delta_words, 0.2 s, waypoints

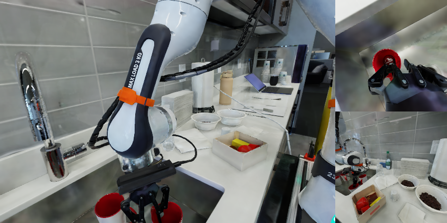R -58 432 322, 21 92 -32, -92 8 -38, 35. Camera 354, -1 31 95, 100 4 0

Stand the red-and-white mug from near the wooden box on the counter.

R right 3 away 1 ccw 1 open 1
